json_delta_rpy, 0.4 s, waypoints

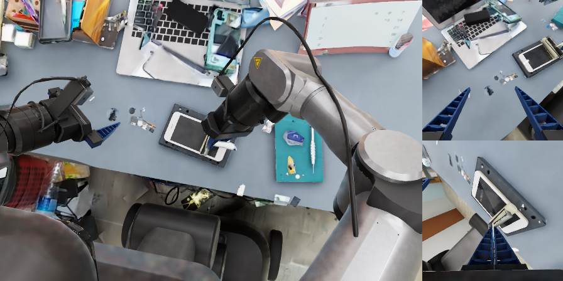R 248 -53 58, -47 49 -73, 27 -71 -65, 2. L 286 213 98, 46 -36 -81, -61 -79 0, 100. Camera 183 -169 863, 9 15 -98, 17 -98 -13

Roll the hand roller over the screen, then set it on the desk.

{"right": {"position": {"x": 1.3, "y": 7.5, "z": -3.8}, "rotation": {"roll": 0.2, "pitch": -0.4, "yaw": 0.0}, "grip": 0.00}, "left": {"position": {"x": 0.3, "y": 0.2, "z": 0.0}, "rotation": {"roll": 0.1, "pitch": -0.1, "yaw": -0.1}, "grip": 1.00}}
